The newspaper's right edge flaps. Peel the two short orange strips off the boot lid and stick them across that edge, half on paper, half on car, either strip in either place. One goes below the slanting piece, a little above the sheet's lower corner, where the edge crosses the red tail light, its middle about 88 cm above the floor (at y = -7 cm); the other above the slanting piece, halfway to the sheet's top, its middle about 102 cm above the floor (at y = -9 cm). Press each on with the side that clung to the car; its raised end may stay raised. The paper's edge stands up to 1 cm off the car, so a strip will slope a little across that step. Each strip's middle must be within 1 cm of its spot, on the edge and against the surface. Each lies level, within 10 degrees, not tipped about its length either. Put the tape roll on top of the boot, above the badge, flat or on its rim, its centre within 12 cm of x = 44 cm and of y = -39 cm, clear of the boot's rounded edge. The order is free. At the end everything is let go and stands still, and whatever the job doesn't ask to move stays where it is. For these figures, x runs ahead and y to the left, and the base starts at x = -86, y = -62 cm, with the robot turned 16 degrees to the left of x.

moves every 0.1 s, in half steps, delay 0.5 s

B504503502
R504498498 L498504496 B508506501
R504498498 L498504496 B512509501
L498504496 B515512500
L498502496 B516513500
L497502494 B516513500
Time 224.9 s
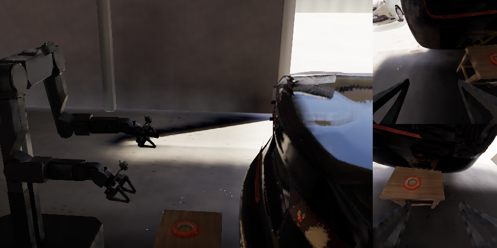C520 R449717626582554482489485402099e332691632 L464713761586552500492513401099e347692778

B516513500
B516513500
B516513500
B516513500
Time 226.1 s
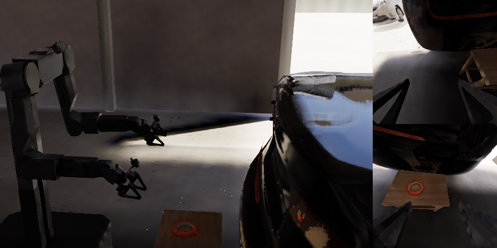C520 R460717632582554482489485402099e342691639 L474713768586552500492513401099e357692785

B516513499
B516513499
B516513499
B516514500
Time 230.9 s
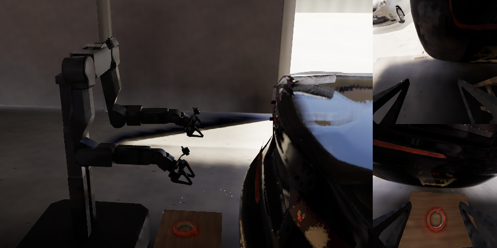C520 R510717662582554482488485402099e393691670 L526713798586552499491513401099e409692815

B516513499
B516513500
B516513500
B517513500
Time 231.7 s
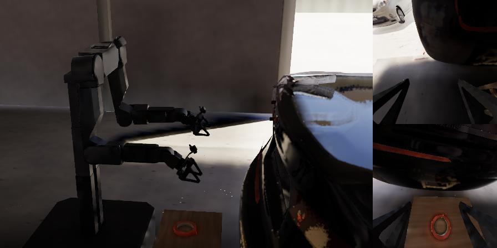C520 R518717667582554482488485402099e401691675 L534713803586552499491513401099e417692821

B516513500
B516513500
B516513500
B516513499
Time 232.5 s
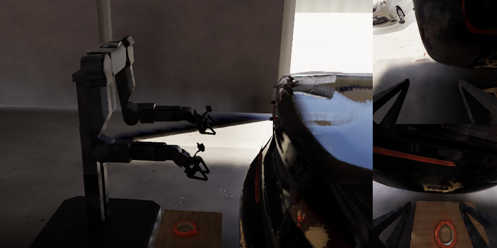C520 R527717672582554481488485402099e410691680 L543713808586552499491513401099e426692826

B517514499
B517514499
B517513500
B516513500
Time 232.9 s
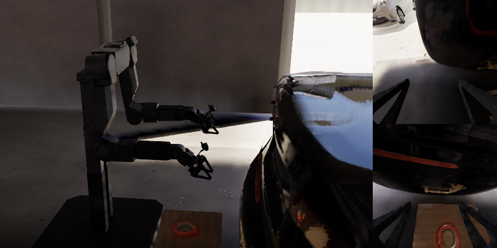C520 R531717675582554481488485402099e414691682 L547713810586552499491513401099e430692828

B516513500
B516513499
B516513499
B516513500
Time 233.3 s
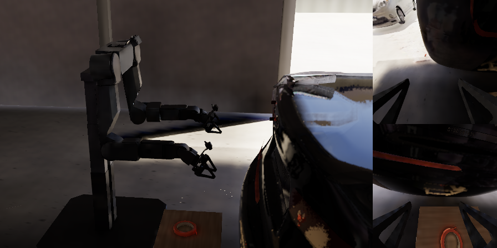C520 R535717677582554481488485402099e418691685 L552713813586552499491513401099e435692831

B516513500
B516514500
B516514500
B516514499
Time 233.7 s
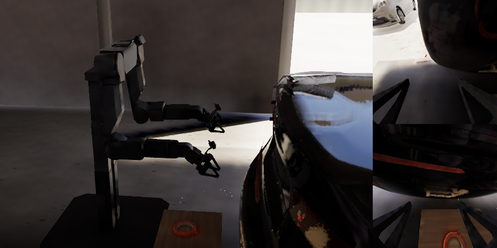C520 R540717680582554481488485402099e422691687 L556713815586552499491513401099e439692833

B517513499
B517513499
B517513500
B516513500
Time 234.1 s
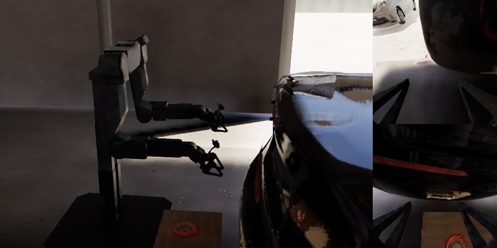C520 R544717682582554481488485402099e427691690 L560713818586552499491513401099e443692836

B516514499
B516514499
B516513500
B516513500
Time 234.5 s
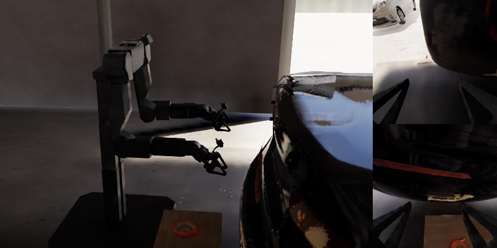C520 R548717685582554481488485402099e431691692 L565713820586552499491513401099e448692838

B516513499
B516513500
B516513500
B516514499
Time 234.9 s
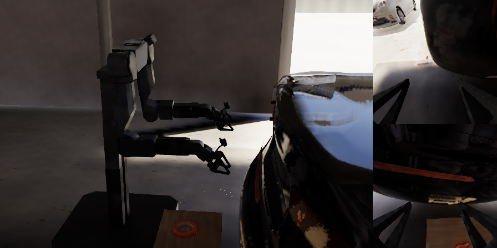C520 R552717687582554481488485402099e435691695 L569713822586552499491513401099e452692841

B512511499
B508508500
B505505500
hold
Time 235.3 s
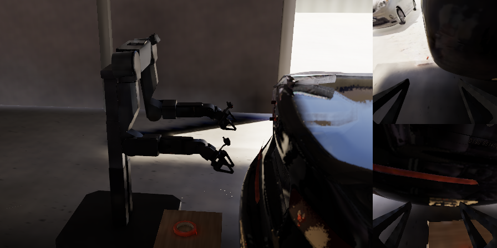C520 R556717689582554481488485402099e439691697 L573713825586552499491513401099e456692843

hold
hold
hold
R487510489502504500460
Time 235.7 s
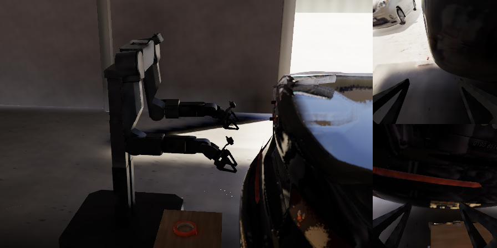C520 R560717691582554481488485402099e443691699 L577713827586552498491513401099e459692845

R471520477502506502460
R455532463504510504460
R443544458504512504478
R447538456502512504494
R446536454502512504500
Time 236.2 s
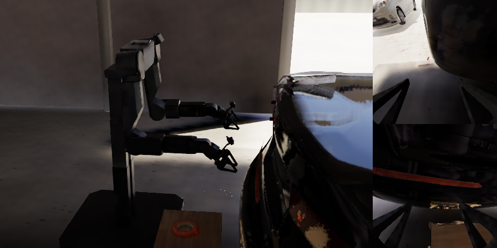C520 R560717691582554481487485402092e442691700 L577713827586552498491513401099e460692845

R448534450502512504500
R441540446503514506500
R459528462502508504500
R458532465502508504500
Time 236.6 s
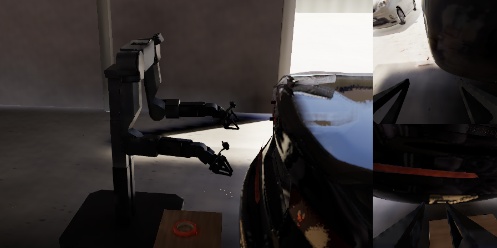C520 R553722686580555478481488403043e437691700 L577713827586552498491513401099e460692845

R453534457502510504500
R437546447503514508500
R455536461501510506500
R460532464502508504500
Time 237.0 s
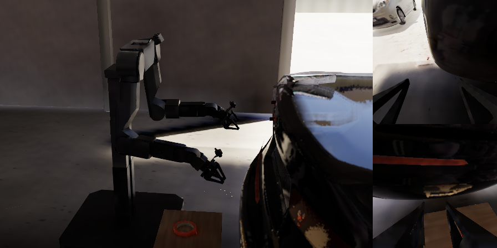C520 R544727678578557473473491404043e430691700 L577713827586552498491513401099e460692845

R453534459504510504500
R437544445503512508500
R451536461501508508500
R455532463503508506500
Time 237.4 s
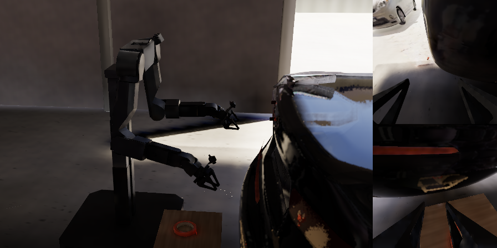C520 R536733672575558469467493406043e425690700 L577713827586552498491513401099e460692845

R455532459504510502500
R439542447503514506500
R449536462501510508500
R454534465503508506500
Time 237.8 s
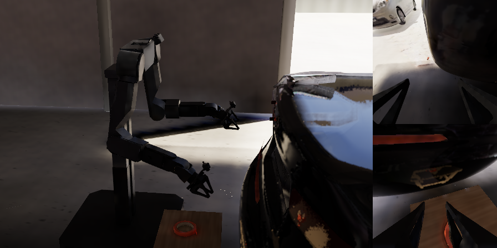C520 R528738665572560466461495408043e421690700 L577713827586552498491513401099e460692845

R453532459502510504500
R435542445503514506500
R451534461503508506500
R456532467503506508500
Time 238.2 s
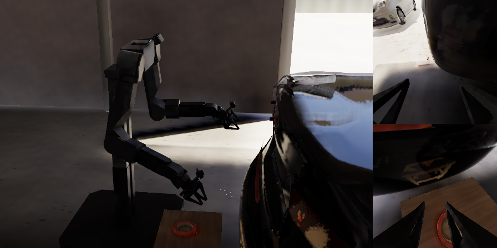C520 R521743659569562463455497411043e418689699 L577713827586552498491513401099e460692845

R462524466502508504500
R457526461500510504500
R460526468500508504500
R467522476502506504500
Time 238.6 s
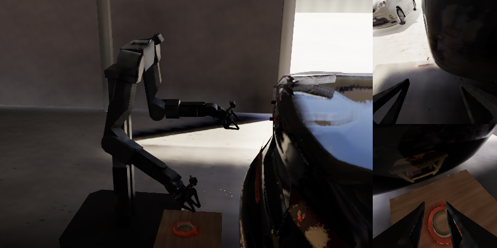C520 R513749652566563460449499414043e415688698 L577713827586552498491513401099e460692845

R471518479502504504500
R475514479
R475512479500504504500
R478512480
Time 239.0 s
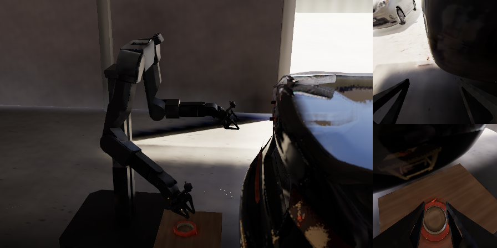C520 R508753647564565458445500417043e414687697 L577713827586552498491513401099e460692845

R478512482
R478512482500504504500
R480510482
R486506487
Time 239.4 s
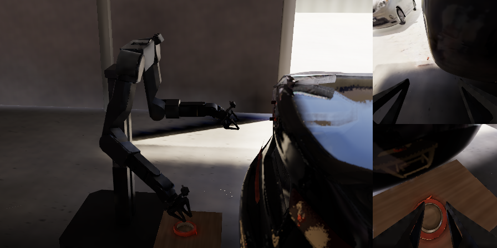C520 R504755645562566457443501418043e414687696 L577713827586552498491513401099e460692845

R489504489
R491502491
R491502489
R491504491
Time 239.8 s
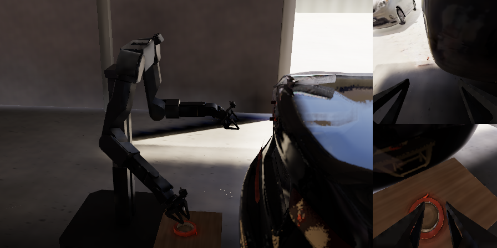C520 R502756643561566457441501419043e413687696 L577713827586552498491513401099e460692845

R491502491
R494504497
hold
hold
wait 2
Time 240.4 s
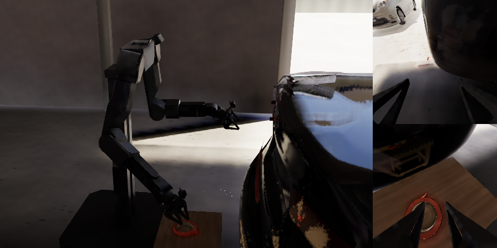C520 R501757642560567456441501419043e413686695 L577713827586552498491513401099e460692845

hold
R494512501
R486524502
R480536502
R480538504
R488526503
R496520502
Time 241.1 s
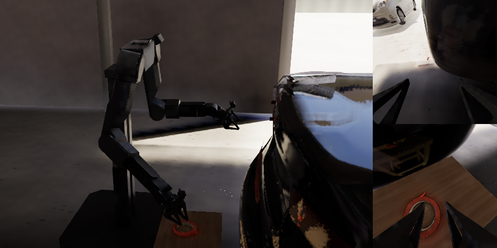C520 R500757642560567456441500419043e413686695 L577713827586552498491513401099e460692845

R502520502
R502516502
R508514503
R512512503
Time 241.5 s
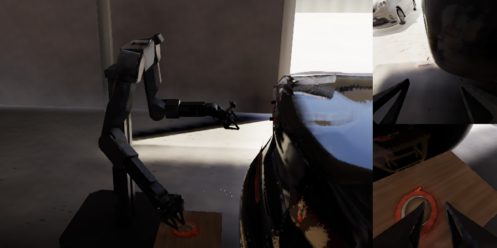C520 R496763642559567456440500420043e413686695 L577713827586552498491513401099e460692845

R512514503
R512514503
R513514505
R511516505
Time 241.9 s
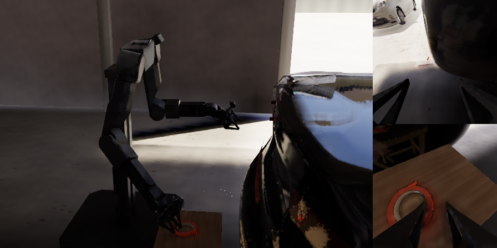C520 R494767641558568455439500420043e414686694 L577713827586552498491513401099e460692845

R511512505
R511512505
R505508505
R502504504
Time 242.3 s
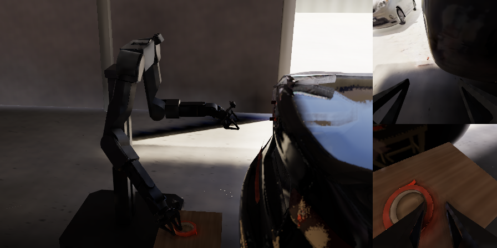C520 R494769641559567455439500421043e416686694 L577713827586552498491513401099e460692845

R502504504
R503504506
R502504504
R502504504
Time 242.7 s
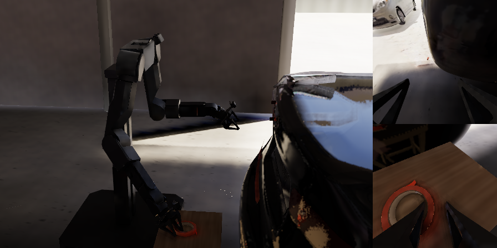C520 R495770641560567455439501420043e417687693 L577713827586552498490513401099e460692845

R502504504
R502504504500498500460
R500504504500498500460
R494504497498502500470
R489504493498504502483
R491504495500502502483
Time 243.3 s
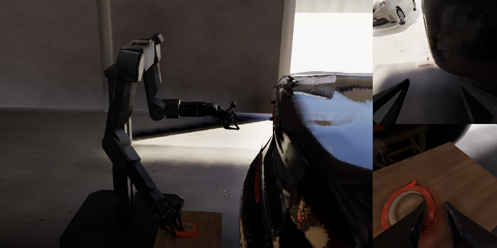C520 R495770641560567455440500420043e417687693 L577713827586552498490513401099e460692845

R491502495500502500483
R491502495
R493502495
R493502495
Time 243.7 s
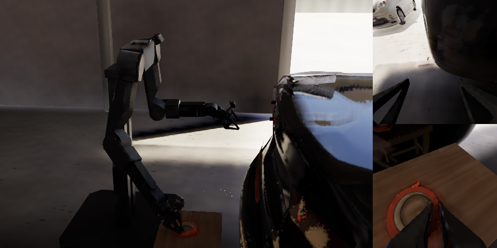C520 R498770643561566457442501419017e418687693 L577713827586552498491513401099e460692845

R493502495
R493502495
R493502495
R493502495
R491502495
R491480495
R493458495
R498418496
R512388501497500492490
R545362503494498485490
R561358509496496482490
R569362518498494482490
R567366518498494482490
R561370519498494484490
